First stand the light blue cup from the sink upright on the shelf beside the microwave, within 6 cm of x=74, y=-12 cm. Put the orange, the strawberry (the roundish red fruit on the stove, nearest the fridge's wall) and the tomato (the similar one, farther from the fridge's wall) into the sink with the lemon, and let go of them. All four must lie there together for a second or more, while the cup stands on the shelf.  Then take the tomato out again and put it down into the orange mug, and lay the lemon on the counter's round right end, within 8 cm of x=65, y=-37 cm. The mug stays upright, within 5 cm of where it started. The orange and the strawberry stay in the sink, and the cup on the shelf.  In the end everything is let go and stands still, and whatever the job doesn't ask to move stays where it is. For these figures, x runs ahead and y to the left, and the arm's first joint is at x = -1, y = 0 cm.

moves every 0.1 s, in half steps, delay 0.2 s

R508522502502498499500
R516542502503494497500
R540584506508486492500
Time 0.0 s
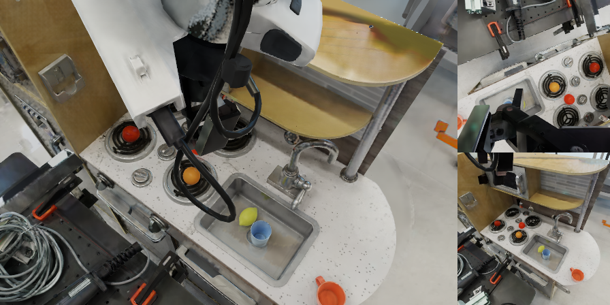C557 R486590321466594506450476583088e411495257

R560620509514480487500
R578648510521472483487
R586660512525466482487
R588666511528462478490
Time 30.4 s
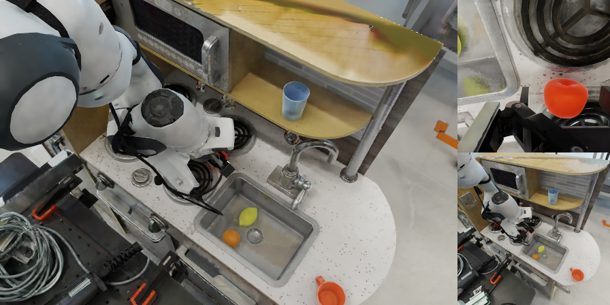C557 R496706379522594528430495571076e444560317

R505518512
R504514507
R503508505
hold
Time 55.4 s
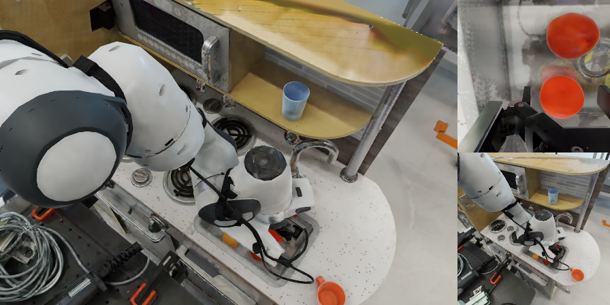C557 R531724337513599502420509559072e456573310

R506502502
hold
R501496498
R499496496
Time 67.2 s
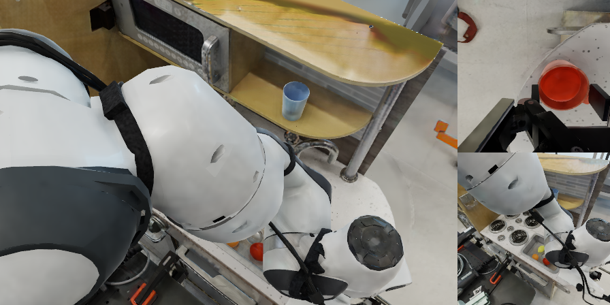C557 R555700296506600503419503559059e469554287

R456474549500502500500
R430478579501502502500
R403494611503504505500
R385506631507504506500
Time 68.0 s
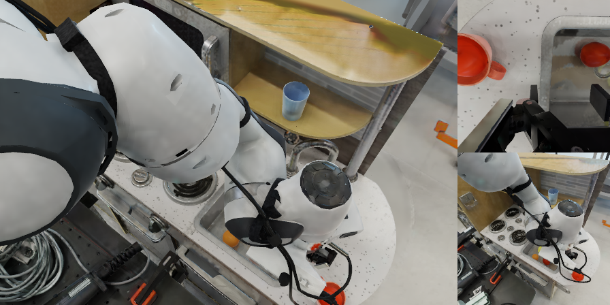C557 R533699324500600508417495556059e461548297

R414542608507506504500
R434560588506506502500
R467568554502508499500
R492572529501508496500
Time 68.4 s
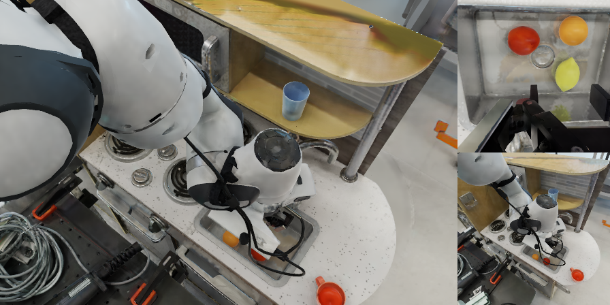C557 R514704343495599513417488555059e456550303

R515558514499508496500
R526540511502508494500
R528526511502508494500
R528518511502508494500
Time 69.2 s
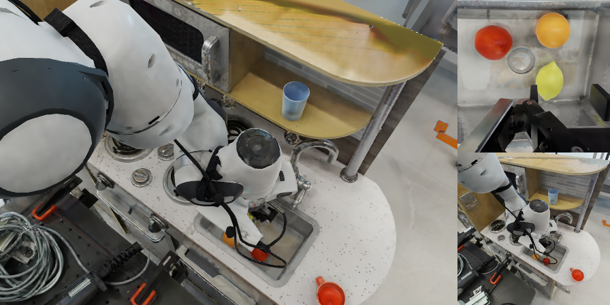C557 R513710346496599513418489557059e456555305

R509510498
R504504499
hold
R500494500
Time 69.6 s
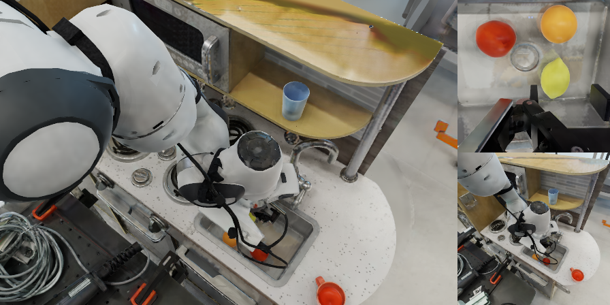C557 R515713346498599513419490558059e457557306

R498494499
R496494499
R496494499
R496494499
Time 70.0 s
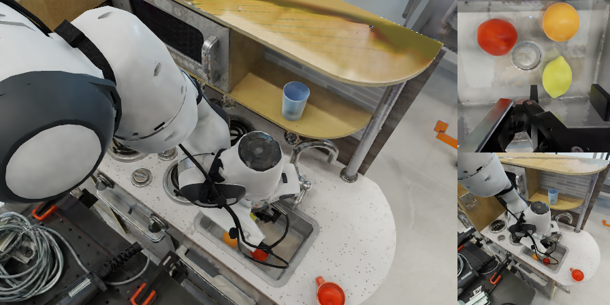C557 R515712346498599514420490559059e457558306

R496494499
R496494499
R497496497
R497496497
R497496497
R495496497
R495496497
R495498497
R495498497
R497500497
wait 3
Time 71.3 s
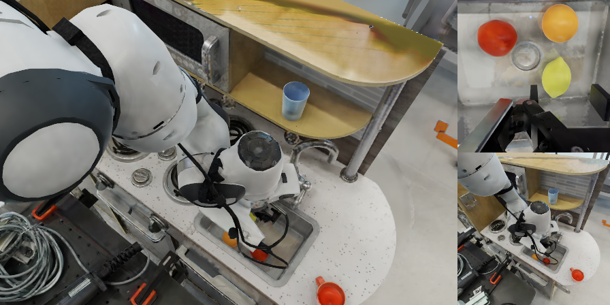C557 R515712346498599513420490559059e457558306

hold
R502520507
R505540512
R505560514
R506576518
R509578521
R510572523
R511560521
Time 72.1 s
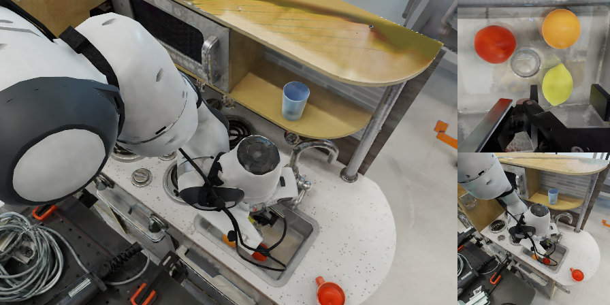C557 R514718346497599513420490558059e457561306

R510550519
R510538519
R510530517
R510524517
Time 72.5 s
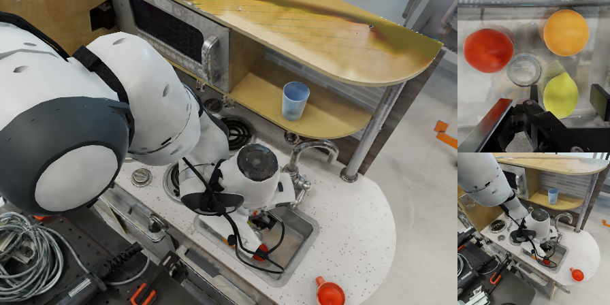C557 R513723346496599512419490558059e458566307

R511522515
R511520515503500497460
R511520515503500497460
R509520513502500499460
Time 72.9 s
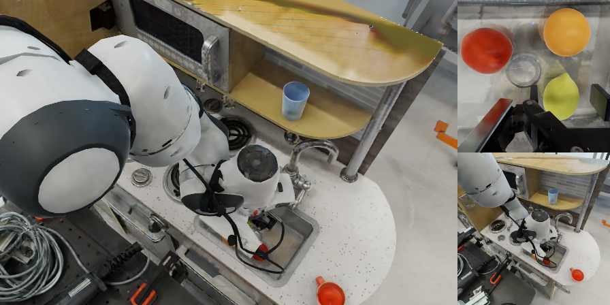C557 R514723347496599513419490558056e458567307

R509516506501500498460
R508510502501502498463
R502510499501502498466
R506488491500500500466
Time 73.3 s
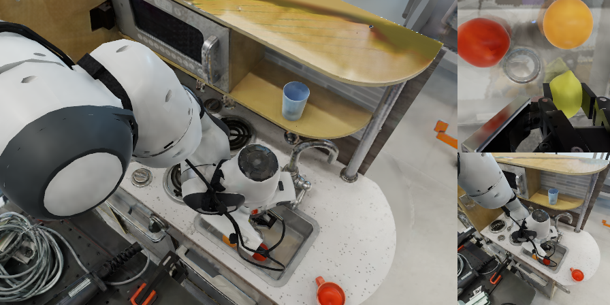C557 R515725348497599514419490558034e458569307

R514464485500500500466
R546432458499506498490
R573402434497510495490
R602380411494518492490
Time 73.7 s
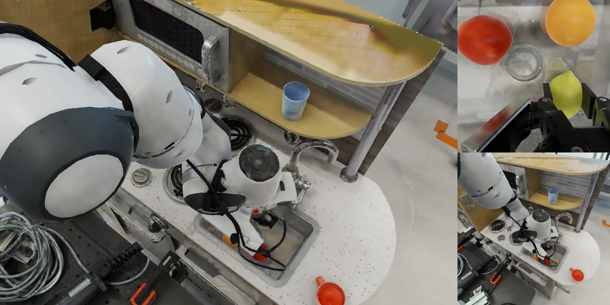C557 R517724348498599514420490559034e459568306

R608372394492524492490
R613384391491530494490
R614400395491532496490
R627432411490528497490
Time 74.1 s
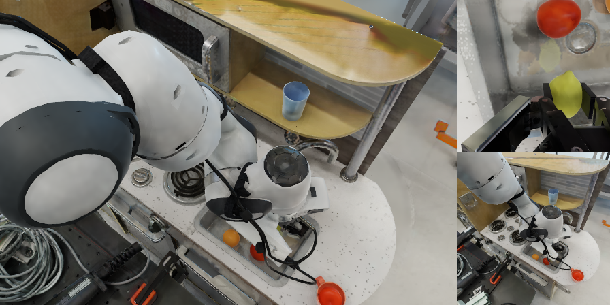C557 R538710336508599512426498567034e461563303

R642458430492526498490
R634488452494516500490
R621514465496508501490
R585536477
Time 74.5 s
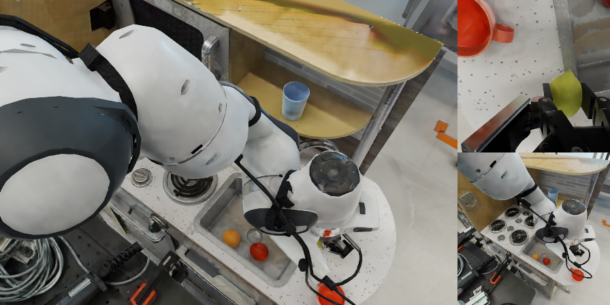C557 R558701324513599507437503577034e464563299

R557546486
R529542493
R511532497495498503490
R502514499495498505490
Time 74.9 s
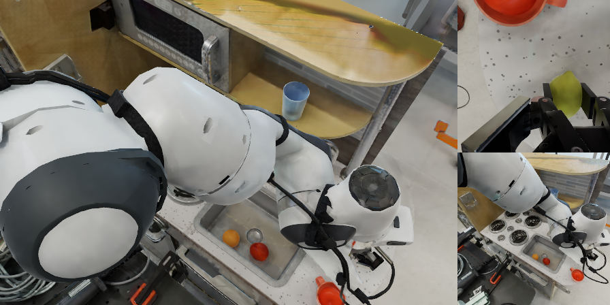C557 R568707321514599507438503578034e467573295

R499504496495498505490
R494502492495500505490
R494502490495500505490
R492502490495500505490
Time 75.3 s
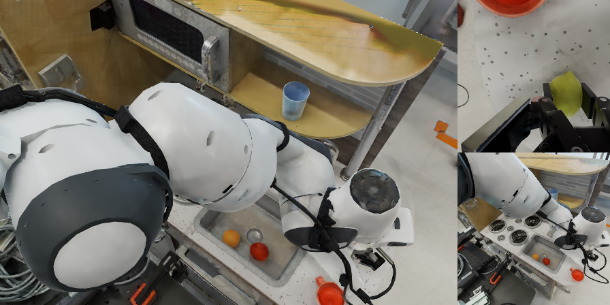C557 R570708322515599508438503578034e468577295

R492502490495500505490
R492502490495500505490
R492502490497500505490
R494502490
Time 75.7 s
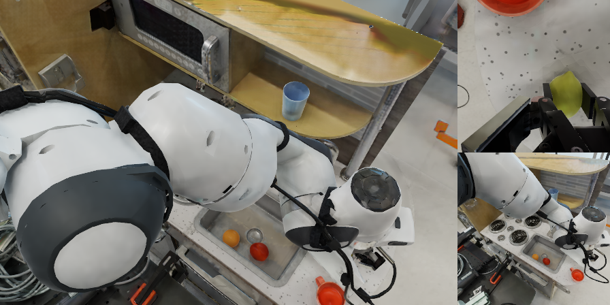C557 R569708322514599506438503578034e468577295

R494502492
R496502493
R495502495
R497502495
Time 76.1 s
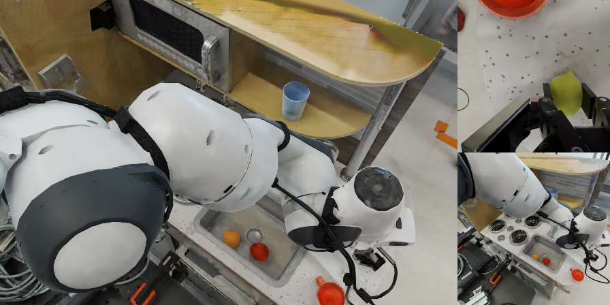C557 R569708321513599506438503578034e468577295

R497502495498500499515
R497502497500500500515
R497502497500500500515
R498498499500500500508
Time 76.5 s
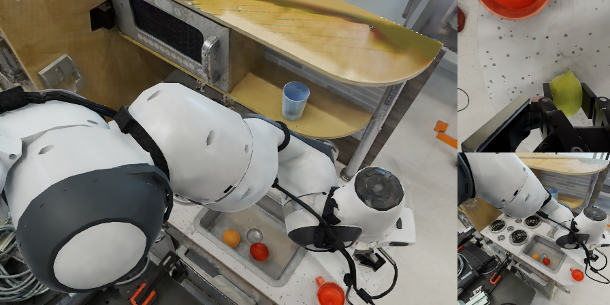C557 R569708321512599505438503578040e468577295

R501468502
R501444504
R497406497
R486378490
